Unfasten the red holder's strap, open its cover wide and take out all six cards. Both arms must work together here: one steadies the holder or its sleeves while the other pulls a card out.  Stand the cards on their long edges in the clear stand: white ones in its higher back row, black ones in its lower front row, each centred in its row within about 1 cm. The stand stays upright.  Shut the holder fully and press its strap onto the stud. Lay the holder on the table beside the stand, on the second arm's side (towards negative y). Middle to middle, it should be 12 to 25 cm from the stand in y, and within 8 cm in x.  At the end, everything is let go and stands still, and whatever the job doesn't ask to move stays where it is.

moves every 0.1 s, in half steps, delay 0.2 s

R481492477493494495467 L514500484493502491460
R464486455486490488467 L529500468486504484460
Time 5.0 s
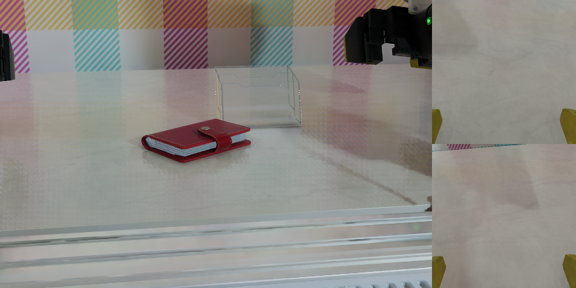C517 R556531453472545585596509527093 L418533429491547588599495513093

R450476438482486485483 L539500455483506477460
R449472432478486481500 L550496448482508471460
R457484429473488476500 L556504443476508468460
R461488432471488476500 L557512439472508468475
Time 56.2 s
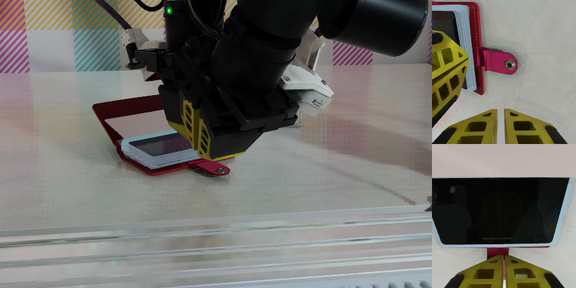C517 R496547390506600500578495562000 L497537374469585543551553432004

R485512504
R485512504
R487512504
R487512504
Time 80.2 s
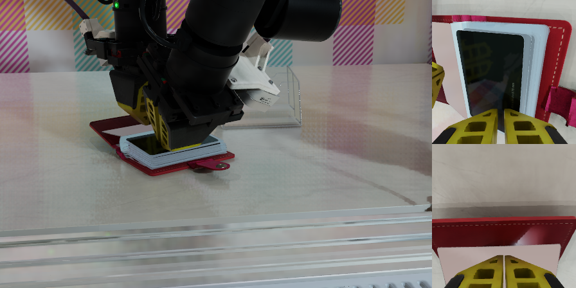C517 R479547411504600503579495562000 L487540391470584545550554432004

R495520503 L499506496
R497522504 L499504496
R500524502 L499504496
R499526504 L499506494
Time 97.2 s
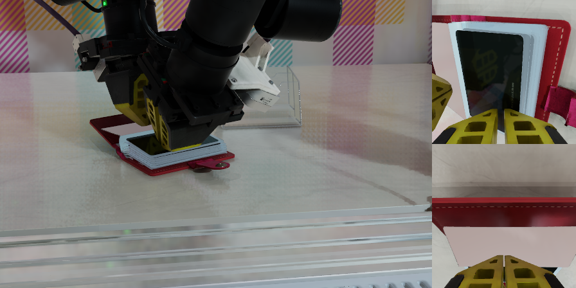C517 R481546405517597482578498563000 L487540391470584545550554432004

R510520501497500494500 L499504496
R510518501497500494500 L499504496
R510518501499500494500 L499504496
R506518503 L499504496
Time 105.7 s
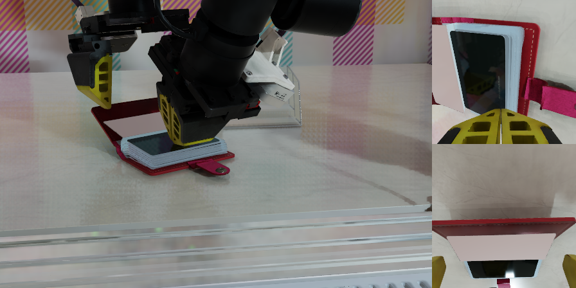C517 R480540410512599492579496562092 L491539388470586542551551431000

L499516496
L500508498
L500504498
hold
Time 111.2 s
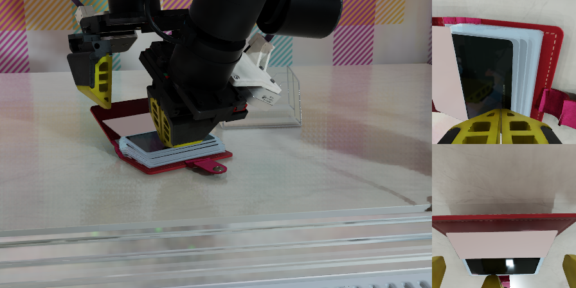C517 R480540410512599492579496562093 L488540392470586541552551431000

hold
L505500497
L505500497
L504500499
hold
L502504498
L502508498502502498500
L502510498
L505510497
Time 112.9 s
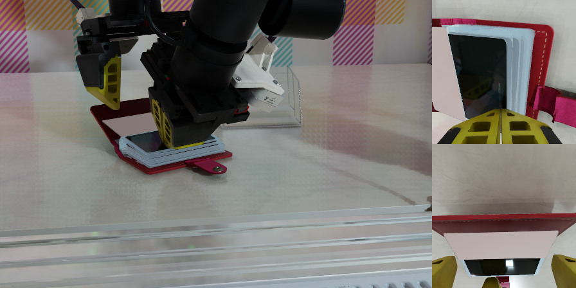C517 R481542408514599491578495562064 L489540391471586543550552431000

R484478496529502526460 L538490473
R484482502529504526475 L547494470
R485488508526504520494 L538506471
R488496512522504517500 L524522471495494505500
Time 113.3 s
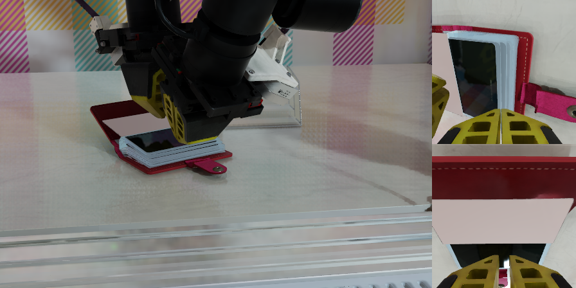C517 R486542403511599494578496563003 L493538389473586544551552431000

R490500513520504515500 L514526474495494505500
R492500511518504513500 L511524479495494505500
R491496509518504513500 L510524485495494503500
R491494509520504515500 L508526489496494501500
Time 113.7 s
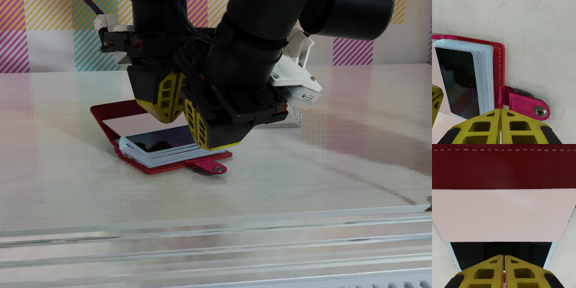C517 R487544401506600499578496563000 L497539385473585544550552431000

R495496507518504513500 L505528491496496501500
R490490511516504512500 L505530491
R486488514517504510500 L505536493
R488486516515504510500 L505536493
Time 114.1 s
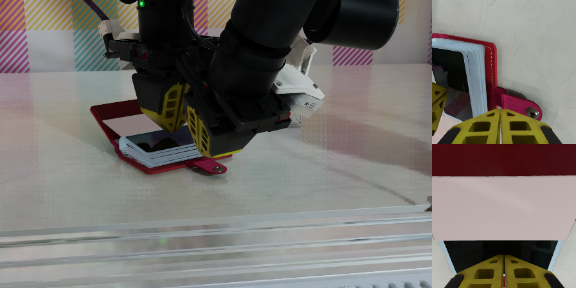C517 R487546400504600502578496562000 L498540385472586543550552431000

R492486513513502508500 L503534492
R494484513511502508500 L501530490
R494484513511502508500 L501526490
R492486511511502506500 L501526490
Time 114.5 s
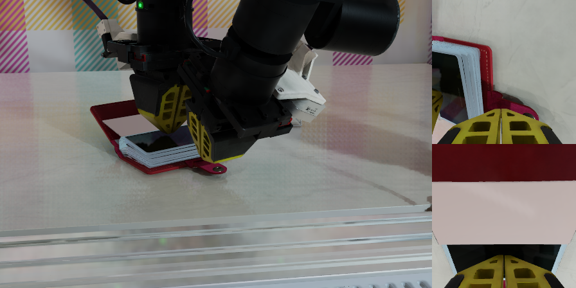C517 R486546401502600503578496562000 L498542385472586544551551431000

R495492509508502503500 L501526490
R497500504 L501522492
L501516494
R502504500 L501514494
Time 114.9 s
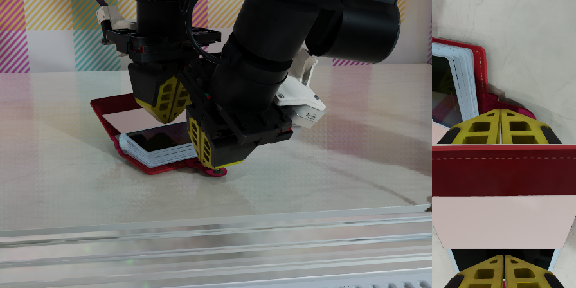C517 R485544402499600508579495561000 L498543385472586543551552431000

L503514494
L503514494
R503508496 L501512494
R503512494 L503512494
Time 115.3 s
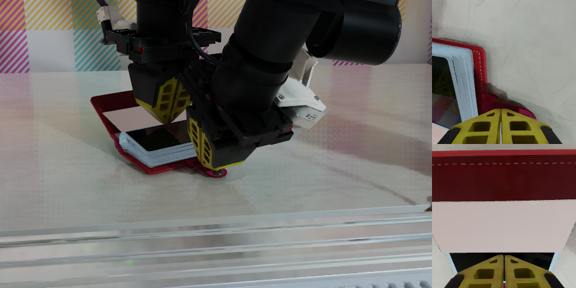C517 R485544402500600508579495561000 L498543385472585544551552432000

R505516493 L501510494
R503516492 L501510494
R503516492 L501508494
R501514494 L501506494
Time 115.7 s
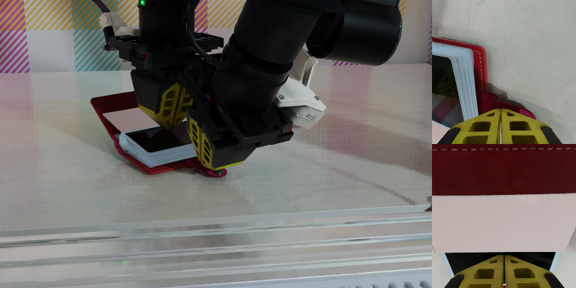C517 R487546401501600508579494561000 L498543385471585544551552432000

R501512494 L501506494
R501512492 L503506494
R503514492 L503506494
R503514492 L503506494
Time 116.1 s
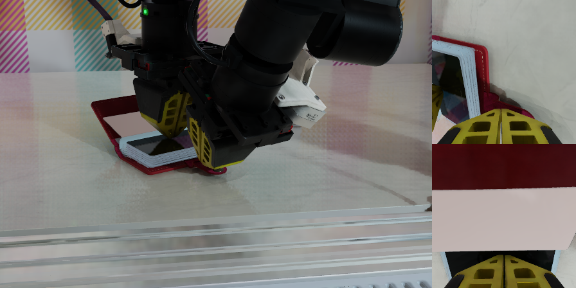C517 R487547401500600509579495561000 L498543385471585545551553432000

R503514492 L503506494
R503514492 L503506494
R503514490 L503506494
R505514491 L503506494
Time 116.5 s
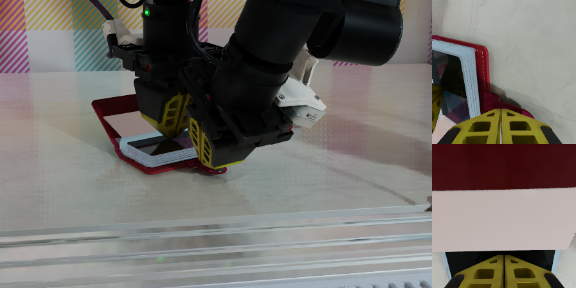C517 R487547401499600509579495561000 L498543385471585545551553432000

R505512491 L503506494
R505512493 L503506494
R505512493 L503506494
R505512493 L503506494
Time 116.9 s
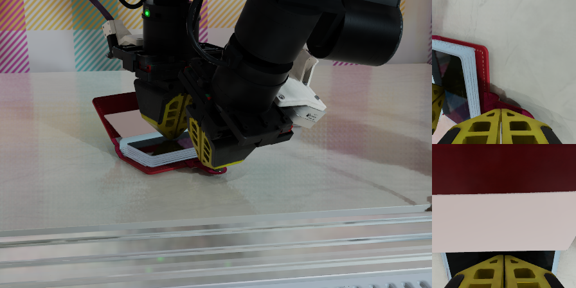C517 R487548401499600510579495561000 L498543385471585545551553432000

R501508496 L503506494
R498506502 L503506494
R493504505 L503506494
R491504509 L503506494
R486504514 L503506494
R483504518 L503506494
R485506518 L503506494
R487506520 L503506494
R485506520 L503506494
R485506522 L503506494
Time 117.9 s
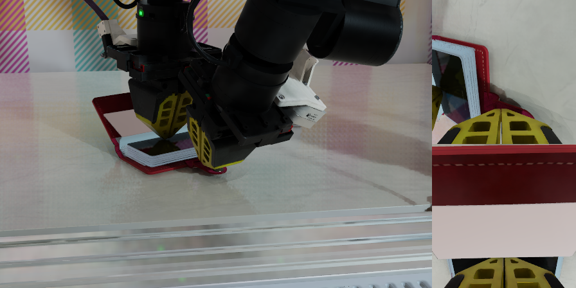C517 R485548402499600510579495561000 L498543385471585545551553432000

R489506519 L503506494
R494506517 L503506494
R498506514 L503506494
R498504514 L501506494
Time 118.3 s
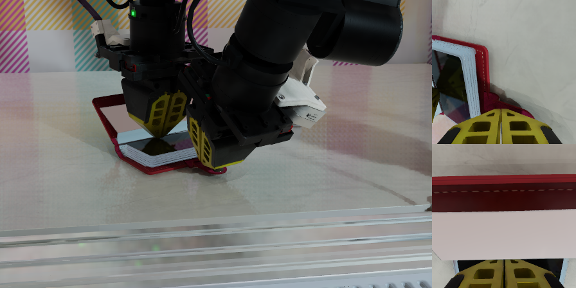C517 R483548403499600510579495561000 L498543385471585545551553432000

R500504514 L503506494
R500504514 L503506494
R500504512 L503506494
R501504510 L503506494
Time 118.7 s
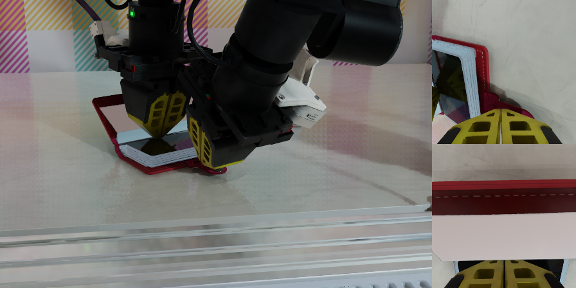C517 R483548403499600509579495561000 L498543385471585545551553432000

R501502504 L503506494
R502500500 L503506494
L503506494
L503506494
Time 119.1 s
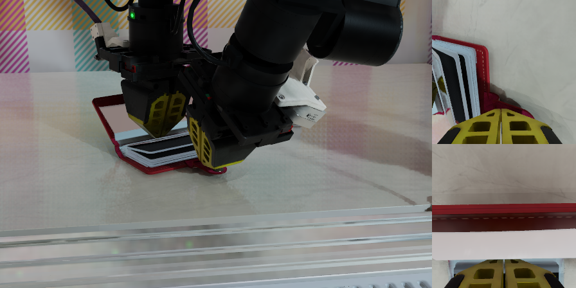C517 R483549405499600508579495561000 L498543385471585545551553432000

L503506494
L503506494
R500492498 L503504496
R500486500 L502500498
R497472504493500495530 L501488496
R493462509487500492530 L497476494
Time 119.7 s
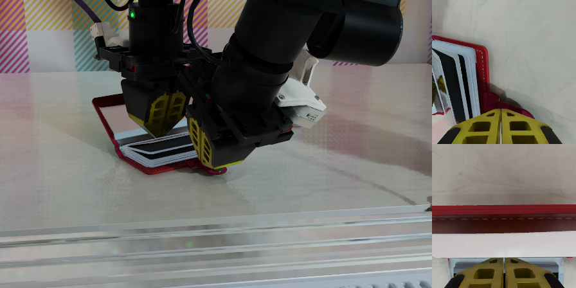C517 R483548404500600508579495562000 L498543385471585545551553432000

R488454516482500487540 L493462493
R494452515474500480540 L487450492
R505468507475500478540 L482450496
R517484494477498479534 L478452499
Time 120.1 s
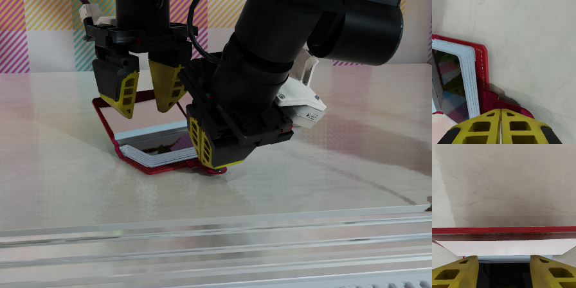C517 R477541410502600504579496561059 L498543384471585543551552431000

R531496480480498481520 L481452503
R525498477486498486508 L485452506
R519498482491500493500 L485456506
R510496489494500497500 L485458508
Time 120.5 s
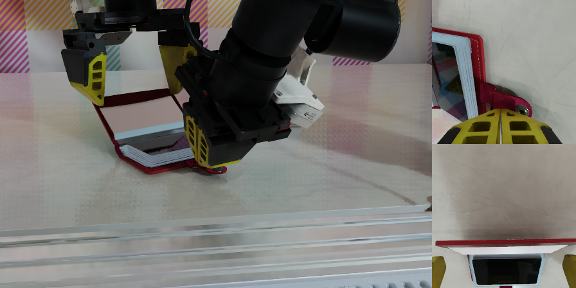C517 R479540410510599496578495562092 L497542383471587541551550430000

R503498492 L485458508
R503498494 L485458508
R503498494 L487460508
L491472507
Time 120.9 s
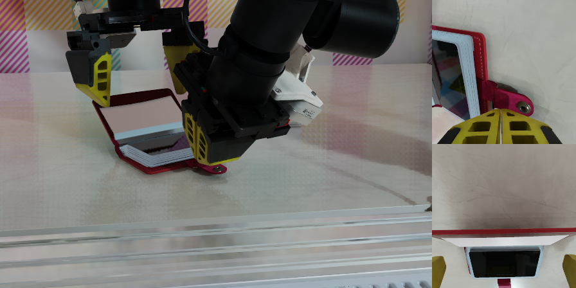C517 R480539409511599494578495562092 L497540383471587541552550430000

L494488503
L495498503
L497500504
L499500504
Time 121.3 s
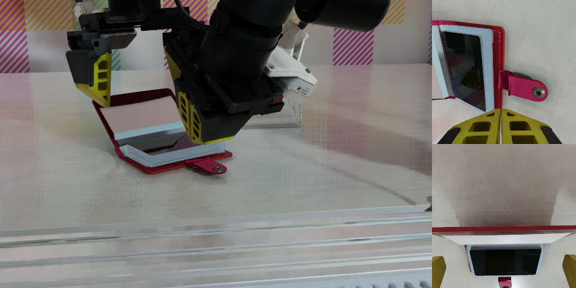C517 R480539409511599493578496562092 L495537383472587541552550430000

L501498504
L501500504
hold
hold
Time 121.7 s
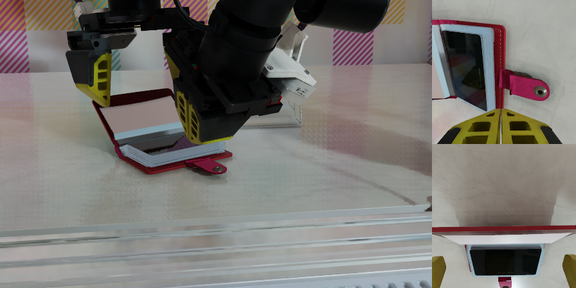C517 R480539409511599493578496562092 L495537384471586541551550430000

hold
hold
hold
hold
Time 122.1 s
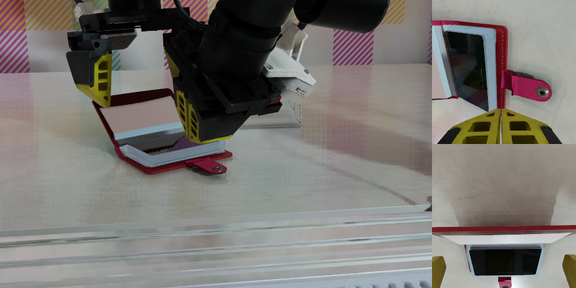C517 R480539408511599493578496562092 L495537384471586542551551430000

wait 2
L493504505502498500500
L484504510
L484506510
L488504514
L498498516503502494500
L499498518505502495500
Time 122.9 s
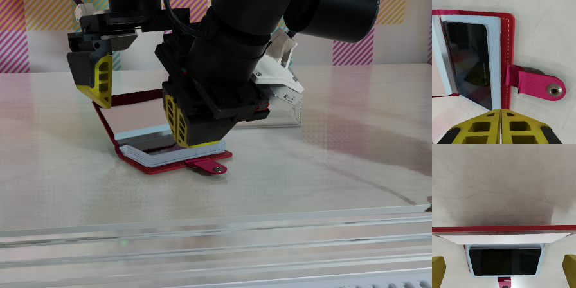C517 R480540408511599493578495562092 L492538384468585541550552431000

L499496520505502493500
L504494517505502493500
L504498515503502492500
L508500515503502492500
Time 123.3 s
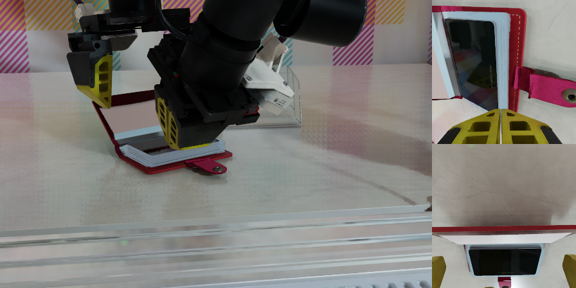C517 R480540408511599493578495562092 L490539386467585541549553431000

L509500511503500492500
L509498509503500492500
L509496505503500492500
L509496505503500492500
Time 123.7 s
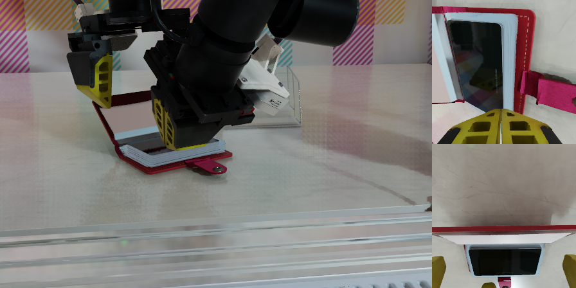C517 R480540408511599493578495562092 L489539387468585541549552431000

L509496505503500492500
L509496505503500492500
L509494505503500494500
L506494503
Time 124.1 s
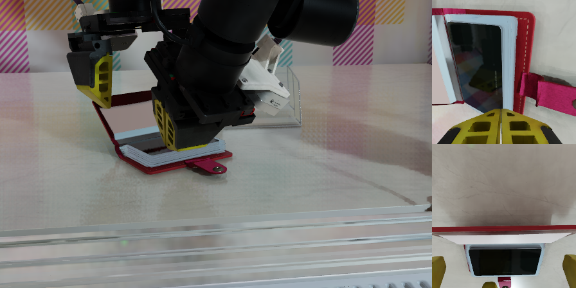C517 R480540408511599493578495562092 L490540388469585542550552431000

L504498503
hold
hold
hold
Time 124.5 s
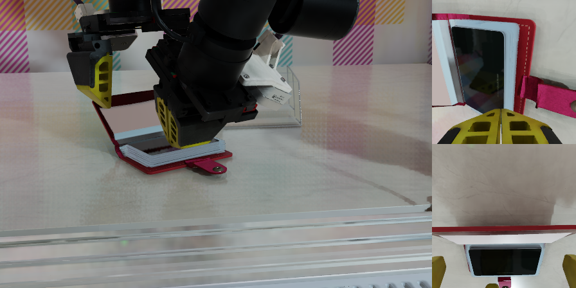C517 R480540408511599493578495562092 L490539388470585542551552431000

hold
L500504500
L500510502
L500512502
L498514500
L496516497
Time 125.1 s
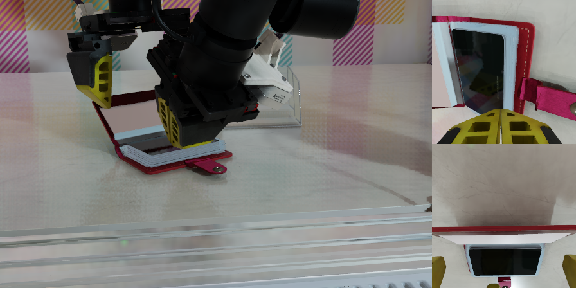C517 R480540408511599493578495562092 L491539388471586543551552432000

L496518497
L496518497
L496520497
L494518497
